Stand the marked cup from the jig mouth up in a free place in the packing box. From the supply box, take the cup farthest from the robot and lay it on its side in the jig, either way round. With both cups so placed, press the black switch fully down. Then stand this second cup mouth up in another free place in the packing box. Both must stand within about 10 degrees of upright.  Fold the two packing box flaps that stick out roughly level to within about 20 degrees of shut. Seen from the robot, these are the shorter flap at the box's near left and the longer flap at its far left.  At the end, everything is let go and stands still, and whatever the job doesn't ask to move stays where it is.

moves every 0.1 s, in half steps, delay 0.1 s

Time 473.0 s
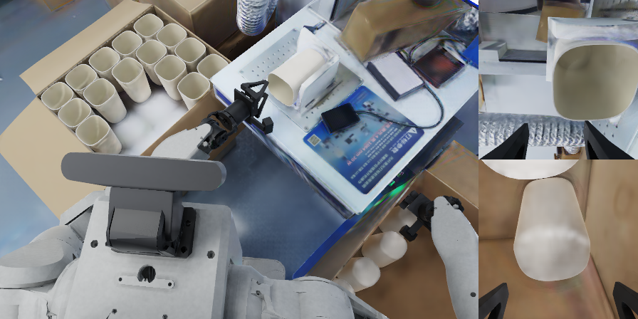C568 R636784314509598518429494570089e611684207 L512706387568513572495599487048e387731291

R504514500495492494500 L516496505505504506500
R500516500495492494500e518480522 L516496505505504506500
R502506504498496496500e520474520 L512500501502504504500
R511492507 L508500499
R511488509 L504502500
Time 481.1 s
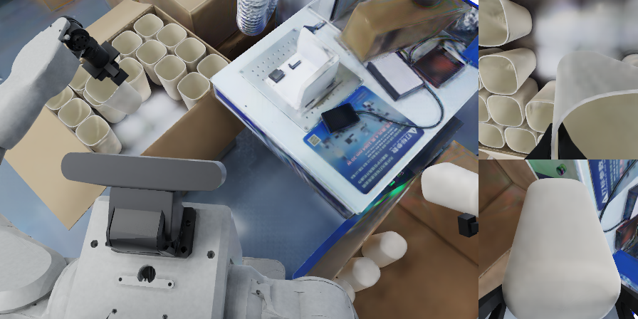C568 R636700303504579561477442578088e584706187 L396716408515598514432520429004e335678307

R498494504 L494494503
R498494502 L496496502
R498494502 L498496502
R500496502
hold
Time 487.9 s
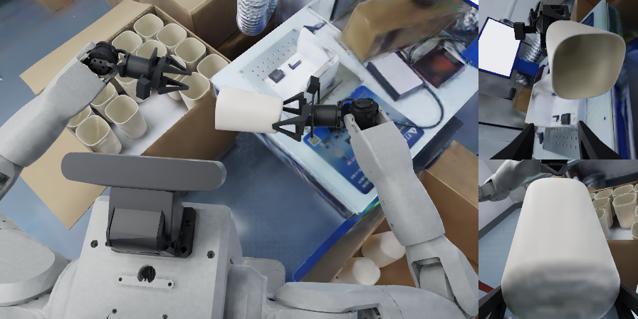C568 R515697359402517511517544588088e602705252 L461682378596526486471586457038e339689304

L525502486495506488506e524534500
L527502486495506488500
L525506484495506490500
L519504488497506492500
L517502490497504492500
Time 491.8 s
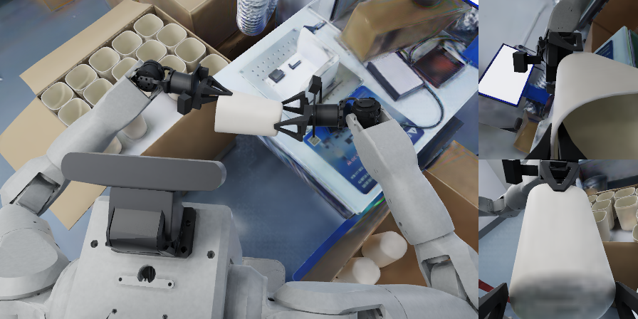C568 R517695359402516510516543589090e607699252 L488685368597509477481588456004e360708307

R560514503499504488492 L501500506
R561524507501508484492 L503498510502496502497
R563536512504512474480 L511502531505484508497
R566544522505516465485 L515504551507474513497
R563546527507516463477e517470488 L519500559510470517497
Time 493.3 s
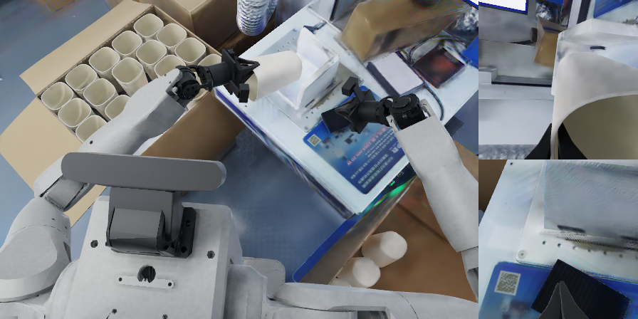C568 R561717374444570545561499579000e619679245 L508692397585526546485595473004e377714312

R506504503 L542508500510488499497
L537506511514484499497
L537504515516482499497
R502506498 L534504503510492499497
R502506498 L532504497508494499497
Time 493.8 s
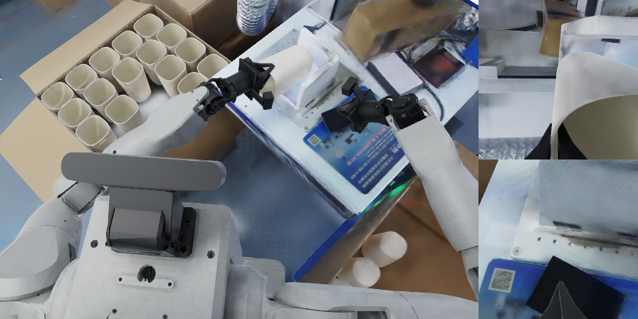C568 R562718375446571545562497578000e619678245 L517696398578520560488598482004e386719311

R502506498 L522506504508492499497
L519502508508490499497
L520504502506494499497
L518502500504494500497
L518502500504494500497
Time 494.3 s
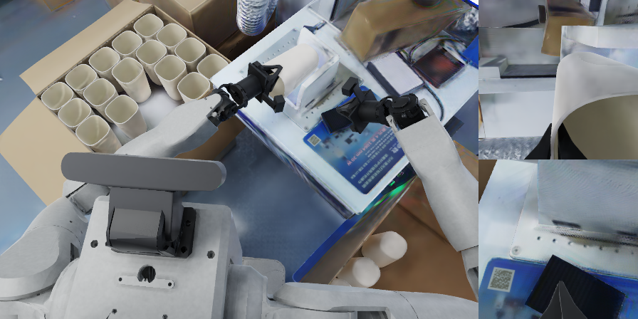C568 R562718375446571545562497578000e619679245 L522698398574517565489599487004e391720311

L518502502506494499497
L514500501506496499497
L508500499
hold
hold
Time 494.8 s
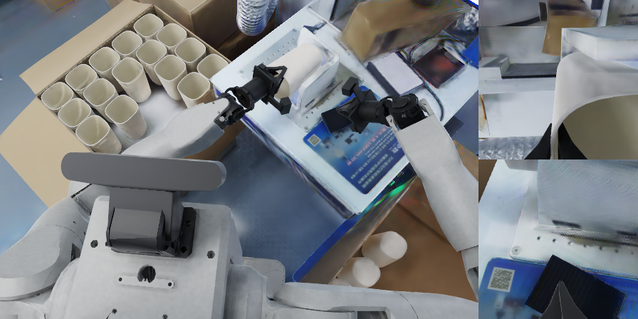C568 R562718375446571545562497578000e619678245 L525698398572515568490599489004e394721311

hold
hold
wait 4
L506514499502488502497
L514528501506476503497
L522534494504478504497
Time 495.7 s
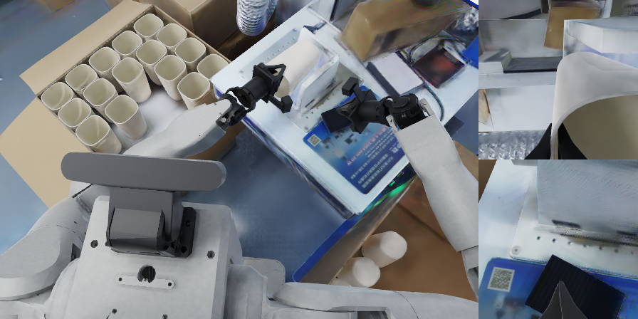C568 R562718375446571545562497578000e619678245 L524698400567513573490599492004e396722310

L525542488502486502497
L510532497500492500497
L502520504
L498510504500500500527
L498504502500500502527
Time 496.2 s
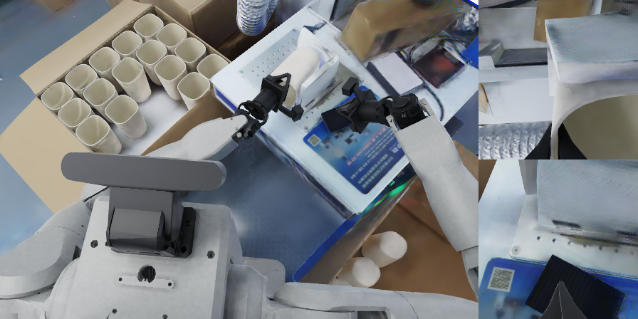C568 R562718375446571545562497578000e619678245 L528706398560512579490599493006e401725307

L498506502498500502521
L498506500
L498506500
L498506500
L498504500
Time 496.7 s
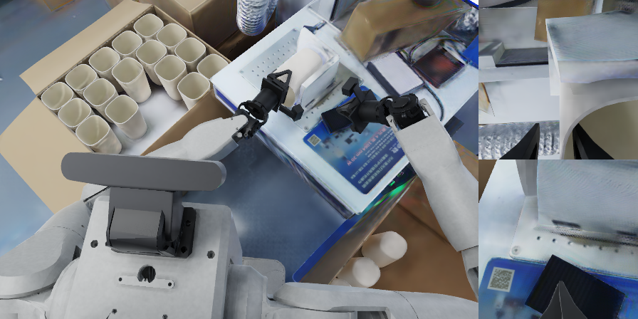C568 R562718375446571545562497578000e619679245 L528706398560512579489599493029e401725307

R496530496 L484500481500500500506
R492558495 L471496462500500500506
R491552493 L475496466
R489542493 L469508471498498502508
R496528496 L469502467498498500508
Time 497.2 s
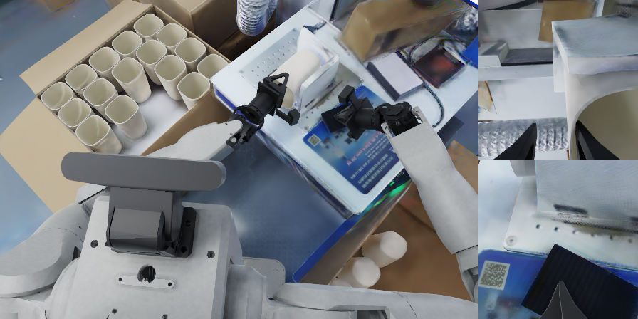C568 R562727373447572544562498578000e618681244 L525704393560512579490599493035e397726305

R498522500 L470496460500500500505
R500522500 L473504468
R500522500 L478506476
R500522498 L482504483
R500526496 L491502487
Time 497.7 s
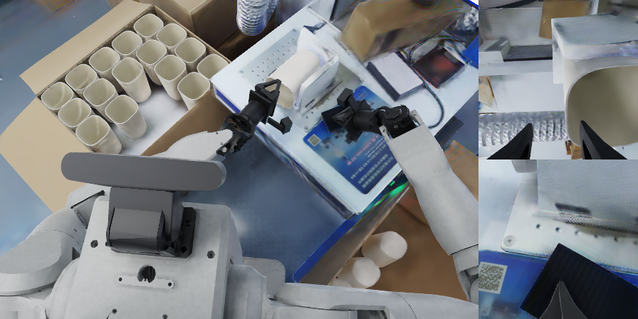C568 R561729374446571546562497579000e617683244 L519703387560512579490599493041e391726302

R502528496 L493504491
R502530496 L493504491
R502532496 L491506491
R502532496 L491506491
R504534496 L493506493
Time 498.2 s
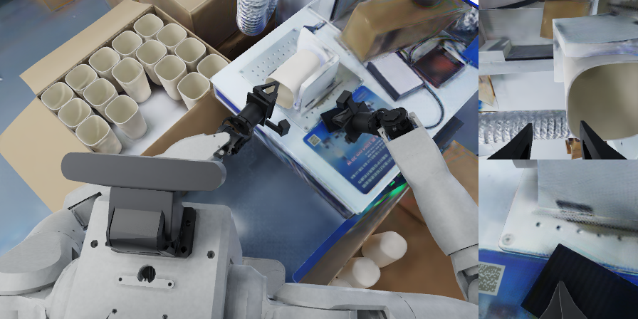C568 R561731374445570546561496579000e617684244 L518702385560512579490599493041e389726301

R503532494 L495504494
R503532494 L498504496
R503532494 L498506496
R503532492 L498506498
R503532492 L498506498
R501532494 L498504498
R503532494
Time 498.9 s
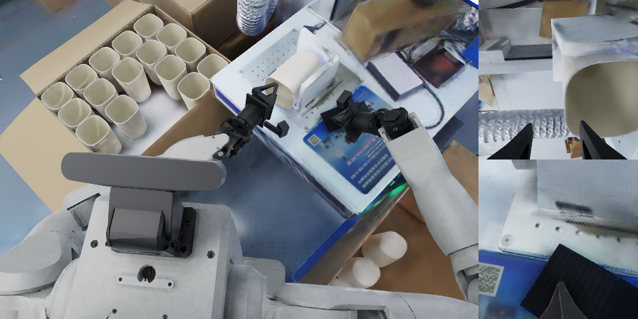C568 R561731374445569546561496579000e617684244 L517703384560512579490599493041e388726300

R503532492
R503532492
R503532492
R507502489496502496514 L514508519498504498494
R511472485496502496514 L528514540495508494494
R510450479496500498513 L535522553492508495500
R512438481496500498540 L539508553496504496495
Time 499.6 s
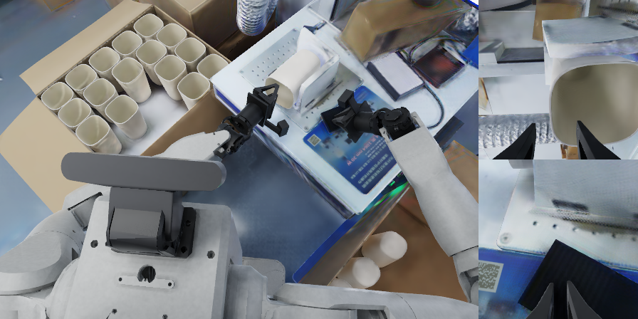C568 R563728373447571547563496578012e618682243 L519708388562514577490599490035e390726301

R509438485498500498540 L544498548500504496495
R503456490500498500540 L537494533502504498495
R501476492500498500540e504490496 L524496524
R497494494498498500534e498504498 L513494511500500498471
R493508493496500502518 L507494505500500498472
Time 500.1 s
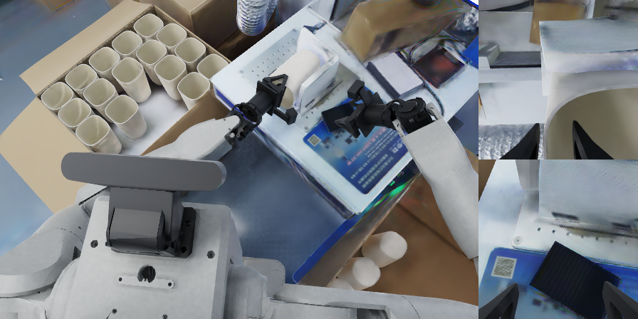C568 R565716371448571547563495578078e622673241 L526708397563514576491599489022e397726305

R492506497498500502505 L506496501500500498486
R494502499
R496500498
R496500498
L485478491
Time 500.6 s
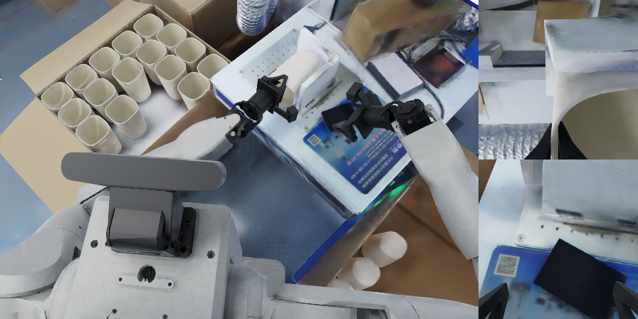C568 R565718370447572545563496578089e621674241 L526707398563513576492599490004e398725306

L466454483
L468456483
L453456494502504504497
L440460501497504510497
L428450504497506512497
